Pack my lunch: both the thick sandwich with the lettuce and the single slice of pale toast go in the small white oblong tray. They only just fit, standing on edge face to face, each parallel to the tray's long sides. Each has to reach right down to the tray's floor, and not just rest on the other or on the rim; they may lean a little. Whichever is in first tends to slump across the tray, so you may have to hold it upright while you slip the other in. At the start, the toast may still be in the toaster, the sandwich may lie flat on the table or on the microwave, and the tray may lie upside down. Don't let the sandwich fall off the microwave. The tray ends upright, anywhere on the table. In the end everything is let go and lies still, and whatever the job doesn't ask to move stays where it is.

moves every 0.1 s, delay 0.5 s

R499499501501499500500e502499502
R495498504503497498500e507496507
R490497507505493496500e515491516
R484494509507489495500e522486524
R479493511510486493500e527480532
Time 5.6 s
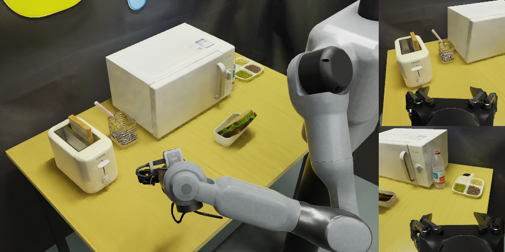C540 R632700601424558529536501593090e699680492 L476699446468557575592501538089e583678377

R472493510511483492500e530474538
R466494506511480492500e531468545
R461496502512478492500e530462551
R457500495512477493500e527456555
R454505486510475493500e522450559
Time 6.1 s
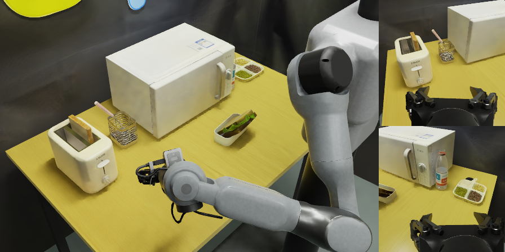C540 R626697605424560525523488597090e706674501 L476699446468557575592501538089e583678377

R455510478508474493500e515446564
R456514471506474494500e506443565
R461519463504474494500e497442565
R467523456502475494500e488442563
R474525453500476495500e480443560
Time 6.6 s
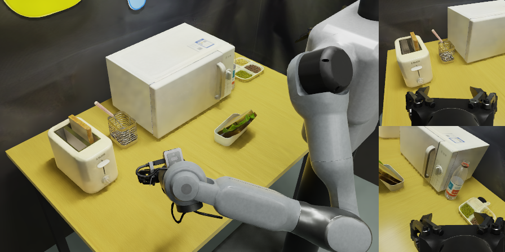C540 R605695605424564510484466593090e718656525 L476699446468557575592501538089e583678377

R482527451498478495500e473446556
R489527453497481495500e467450550
R495526454496483495500e463455545
R501525458495485494500e461461539
R505522462495487495500e461466533
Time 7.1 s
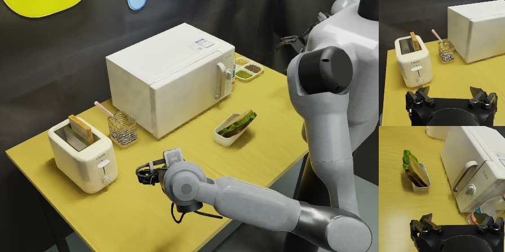C540 R585702586429568482445462574090e716630555 L476699446468557575592501538089e583678377

R506517471496490496500e464472526
R506513478497492496500e470479519
R506510484498494497500e477485514
R504507490499497498500e485491508
R503504496e493496503
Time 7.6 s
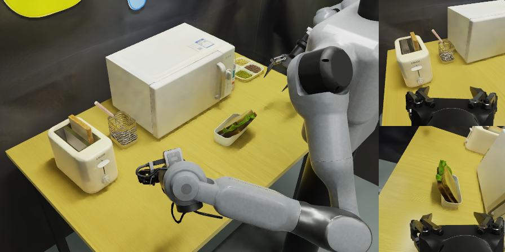C540 R582713564441569458424471558090e701609575 L476699446468557575592501538089e583678377

R501501499
hold
hold
hold
R494503496500499505476 L488500509500497500461
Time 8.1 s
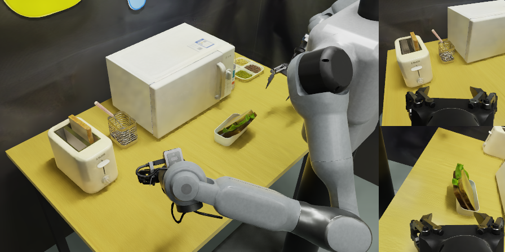C540 R583717557447570451419475553090e691601582 L476699446468557575592501538089e583678377

R487506493501499509476 L476500519499494499461
R490510491502499508483 L475498524499495499472e474503501
R490509490502498509495 L475498523499495500491e474503502
R489509489501498510500 L474499523499494499500
R490510490501498509500 L475499523500495499500
R490511490501498508500 L474498523500495500500
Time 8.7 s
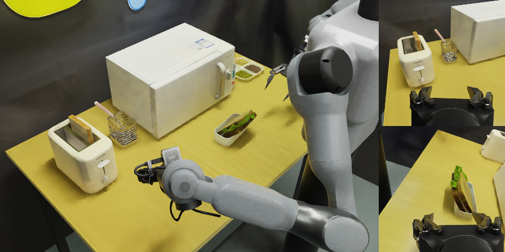C540 R580718556442566452421469552071e689602583 L471699449465558573590501543059e579679378

R488510490501498509500 L474502521498494498500e447422433
R489510489502498509500 L477509520495494496500e445433454
R489511489502498509500 L478512520495494496500e449457482
R488511488501498509500 L476507520497494498500
R488512488501498508500 L476503520498495499500
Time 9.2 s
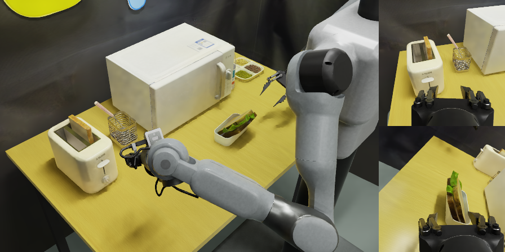C540 R573721552432556452427452549068e682606587 L456696461457556570585501552051e564676376

R487512487501498505500 L475501521499495499500e460483508
R486512487500499503500 L473501521499494499500
R485510488 L476501518498495499500
R492508492 L486501512499497500500e476484506
R493505494 L487500509499497500500e479481504
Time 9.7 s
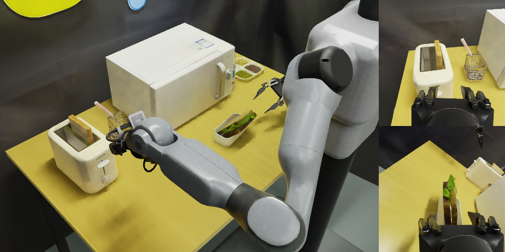C540 R566724549424545453435439546068e674612590 L444698471452561562579500561051e542655362

R492505496 L488503509499497499500
R492504495 L487500509499497500500
R494503496 L490500508e482483505
R495503497 L492500507500499500500e482476503
R496503498 L492501503499498500500
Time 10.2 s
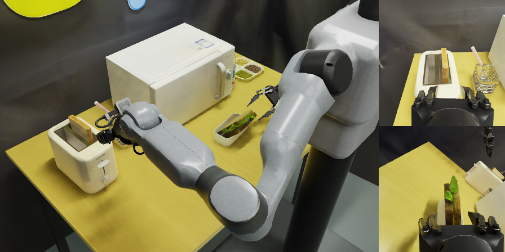C540 R560728544423542452437436545068e665618593 L433698480447563557573500568051e525647367

R497502498e500505499 L495502503
R497502499e501504499 L495500503e489483502
R498502500 L495500503e487477501
R499503500 L494501501498499500500
R498502499 L496501502
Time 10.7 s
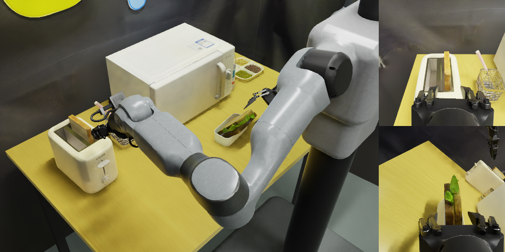C540 R557730542423542452437436545068e662620593 L428698484445564554570500571051e517640370

R498501499 L497500502e493487502
Le494485500
L498500498
hold
hold
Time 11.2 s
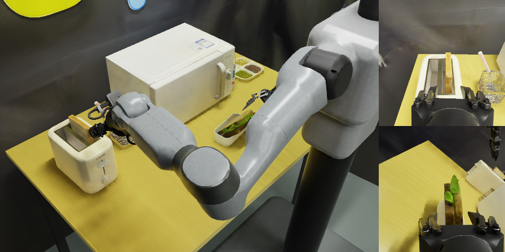C540 R556730541423542452437436545068e661621593 L426698486445565553569500572051e513636371

hold
R499500500500500501460 L493506506500499501500
R499499501500500501460 L486512513
R500499500500499500460 L486515515
R500499500500500500462 L486511512e491509515
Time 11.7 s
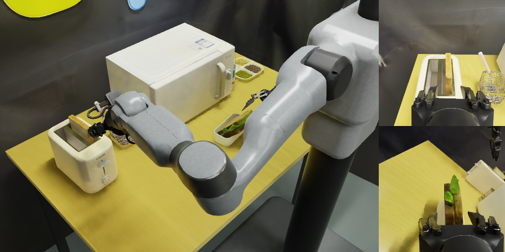C540 R556730541423542452437436545068e661621593 L425698486445565553569500572051e511635373

R499499500501500500470 L488511510e490501512
R500499500500500500472 L489511508
R502497499499502499473 L490511509
R503496498498504498473 L491511509
R503493498496503496490 L491511508e492502511
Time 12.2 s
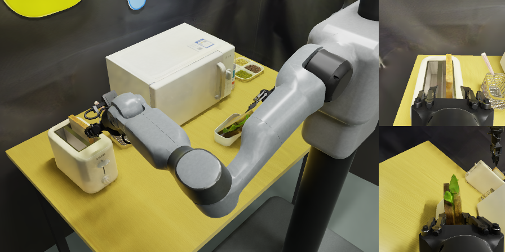C540 R555730541423541452437436544029e661621593 L420703491444564553569500573051e510643378

R501493499495501494490 L491511508e491499511
R499494501497500497490 L493507504
R497494502495499496490 L498503502
R497496502491499491490 L500500500
R493496505491499490490 Le496490499
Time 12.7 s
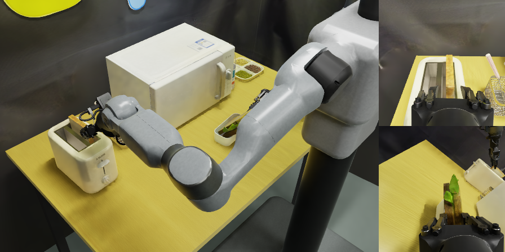C540 R556729540423543453437440549028e662620593 L415708496444564553569500573051e507647384

R492496504491499490490 Le495488499
R493498504492499491490e491498501
R493498504493498493490e495502501
R493498504494499494490
R494500504494500493490
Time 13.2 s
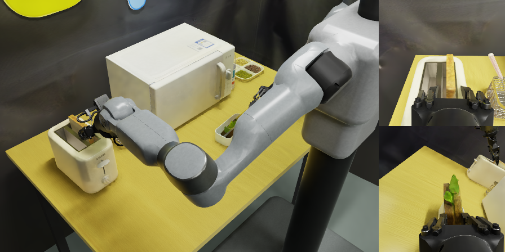C540 R555727541429546446429456556028e660616594 L413710497444564553569500573051e505646387

R495500502494500493490 Le495489499
R496501502496499495490e500507500 Le495488499
R498501501497499497490e505510499
R497500503497501498490
R500502502
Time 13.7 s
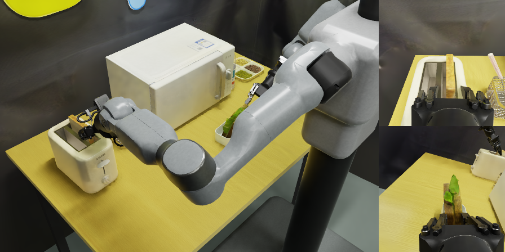C540 R552726543437548439424476560028e655615594 L413710497444564552569501573051e504644386

hold
hold
hold
hold
hold
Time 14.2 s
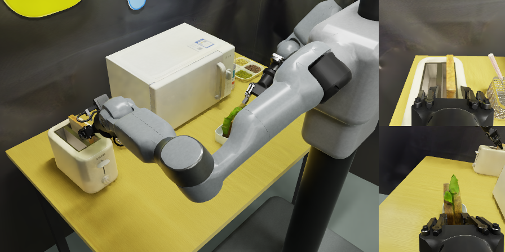C540 R551727544440548436422484561028e653617594 L413710497444564552569501573051e503641386

hold
R502500500499500499490 L500500500501499500460
R503501500499501498490 L500500500501499500460
R502503501 L501501500500500500461
R501503500e509509499 L500500500500500500480
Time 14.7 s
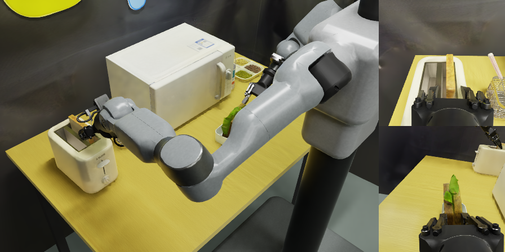C540 R551727544440548436422484561028e653617594 L413710497444564552569501573051e503641386

R501503501e511511498 L500500500500500500489
R501504502 L500500500500500500489e497493500
R501505502 L500500500500500500489e496492500
R501505502
R501506502
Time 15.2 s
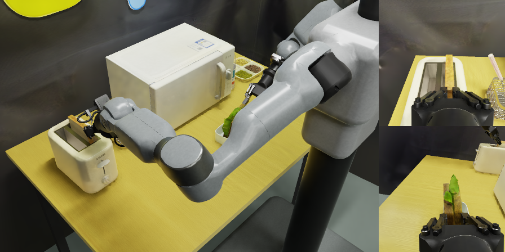C540 R552727543441549435422486561028e654617594 L413710497444564552568500573012e503641386

R500500500
R500500500
hold
hold
hold
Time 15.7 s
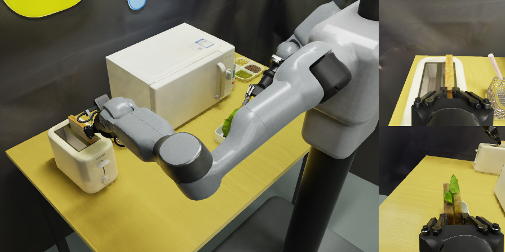C540 R551728543441548435422486561028e655620594 L413710497444564552568500573012e502639386

hold
L500478500
L500457500
L498443502
L500445503
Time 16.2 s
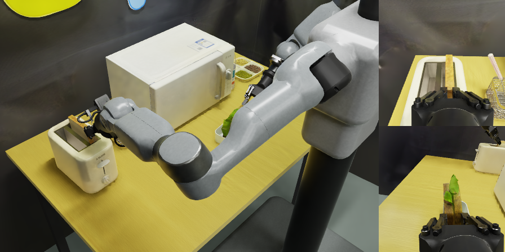C540 R551728543441548436422486561028e655620594 L413710497444564552568500573012e502638385

L513461500500505501490
L526474498500510500490
L526487496499509499490
L528496496499510500490
L535502495500512500490
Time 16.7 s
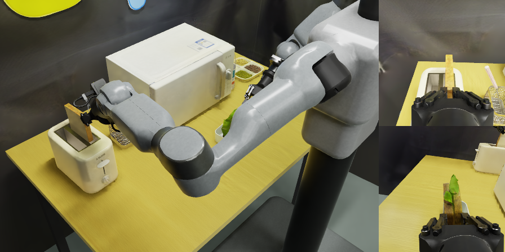C540 R551728543441548436422486561028e655620594 L413692496444565552568500573012e503632382

L537505492499512499490
L538505493498513499490
L538504495498513499490
L537505494498513499490
L537506497499513499490
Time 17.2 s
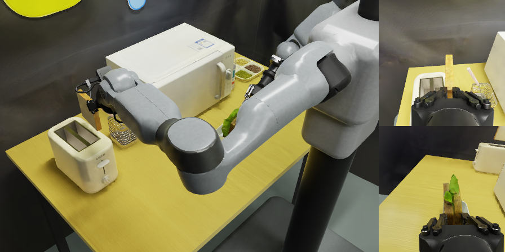C540 R551728543441548436422486561028e655620594 L427684494454564562580501560012e506620375

L537507498499513499490
L535507499499512499490
L534507502499512500490
L536508505499513500490
L535508505500513499490
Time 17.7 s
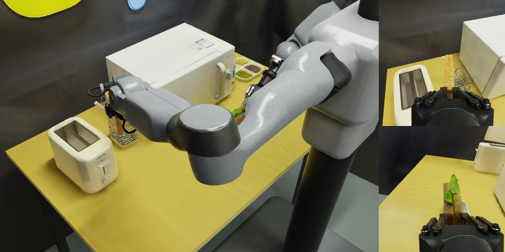C540 R551728543441548436422486561028e655620594 L446685492470565569592501539012e511608369

L533508508500512499490
L533510510499512499490
L534509513500513499490
L531509515501512499490
L530510517501512499490
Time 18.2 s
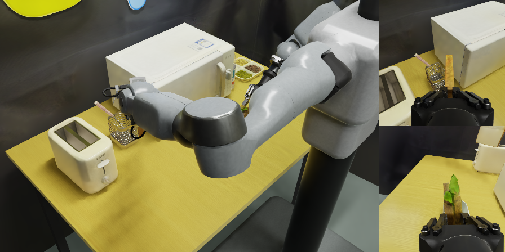C540 R551728543441549436422486561028e655620594 L462688493485566574598501519012e512604368

L532510518500513499490
L530510518500513499490
L529509519501512499490
L528509519501511500490
L516505511501507500490
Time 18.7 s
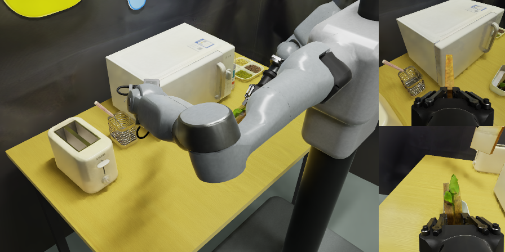C540 R551728543441549436422486561028e655620594 L480693500504566575600500494012e510610370

L517505511501507499490
L523509515500510500490
L531510519500513499490e495537518
L517505511500507499490e498525511
L515505512501506499490
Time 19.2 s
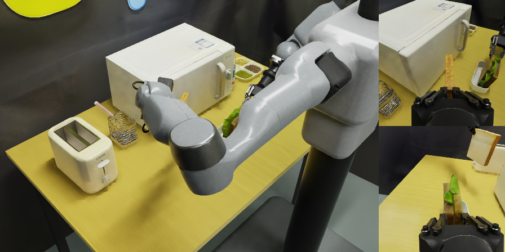C540 R551728543441549436422486561028e655620594 L494698508520565573597499474012e506624375

L523509515501510500490
L531510519501512499490
L517506511500507499490
L516507512500506499490
L521512516500508500490
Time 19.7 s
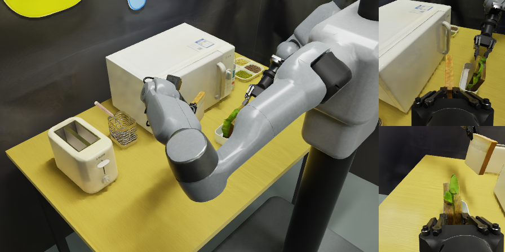C540 R551728543441549436422486561028e655620594 L505702515532566568591499458012e504635382

L528513519500509499490
L524514520500506500490
L521515520
L519514518500502499490
L511508510
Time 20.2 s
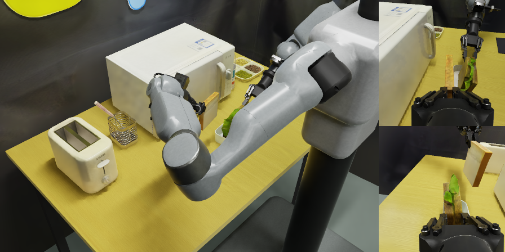C540 R551728543441549436422486561028e655620594 L518706523544564562582499443012e502645391

L507507509
L506508509
L509508509
L506507507
L505506506
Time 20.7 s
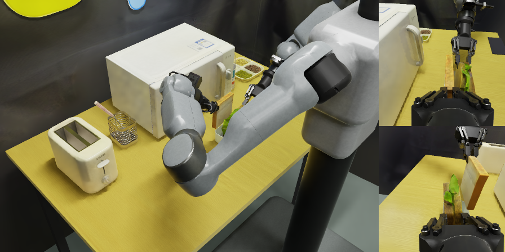C540 R551728543441549436422486561028e655620594 L527712531548564560578499438012e502654400

L504505505
L503504504
L503503504
L502504503
L503504503
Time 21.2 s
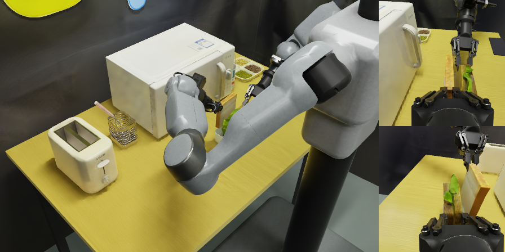C540 R551728543441549436422486561028e655620594 L531716536549564560578498438012e502658405

L502503503
L502502502
hold
hold
hold
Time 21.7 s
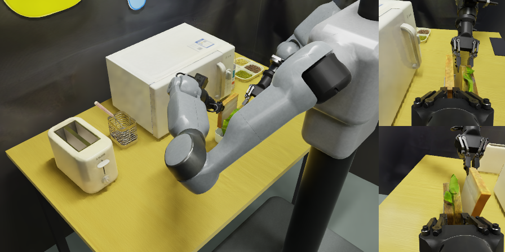C540 R551728543441549436422486561028e655620594 L532717537548564560578499438012e503659406

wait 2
L501502501
L501504501
L502505501
L502504501
L503505500
L502506500
L501506500
L501505500
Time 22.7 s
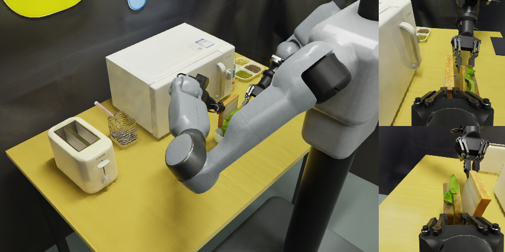C540 R551728543441549436422486561028e655620594 L533719538548564560579499438012e503660407

L501505499
L501506499
L501506500
L501505500
L501505499
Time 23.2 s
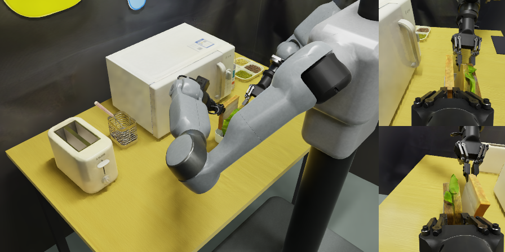C540 R551728543441549436422486561028e655620594 L533721539548564560579499438012e503661408

L501506499
L501506499e498498501
L501505499e498497501
L500505499
L499505500
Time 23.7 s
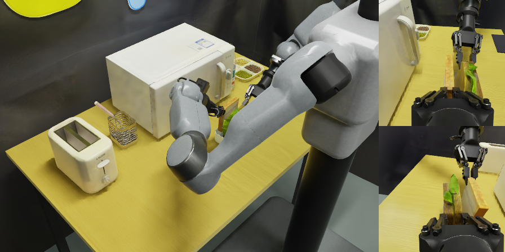C540 R551728543441549436422486561028e655620594 L533723539548564560578499438012e504662408

L500505500
L501504500
L501505499
L501506499
L501506499
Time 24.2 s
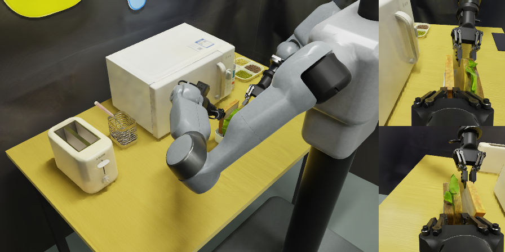C540 R551728543441549436422486561028e655620594 L534726539548564560578498438012e503662409

L501505500
L501505500
L501506499
L501506499
L501506499
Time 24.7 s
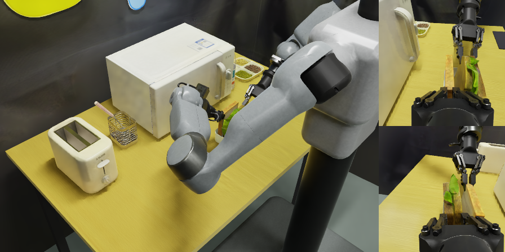C540 R551728543441549436422486561028e655620594 L534728539548564560578499438012e504662409

L501505499
L501506499
L501506500
L501505499
L501505499
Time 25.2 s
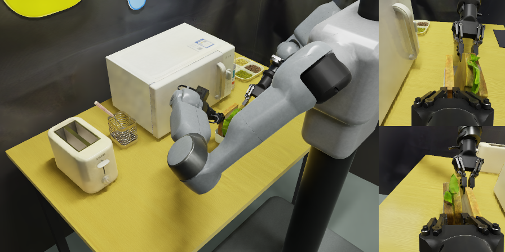C540 R551728543441549436422486561028e655620594 L534731539548564560578499438012e504663409

L501506499
L501507499
L500507499
L500500500
L500500500
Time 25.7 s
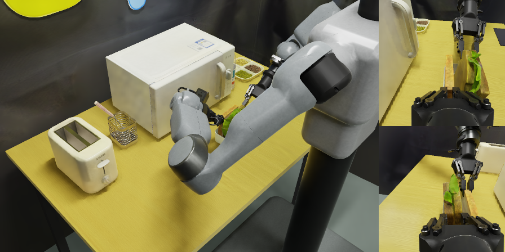C540 R551728543441549436422486561028e655620594 L534733539548564560578499438012e505664410

hold
hold
hold
R500500500499500501522 L500501499501500500514
R500500500499500501522 L500501499501500500514
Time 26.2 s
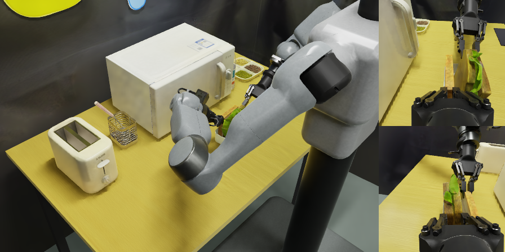C540 R551728543441549436422486561028e655620594 L534734539548564560578499438012e505664410

R500500500500500500518 L500501499500500500511
R499499500500500500506
R499498500
hold
hold
hold
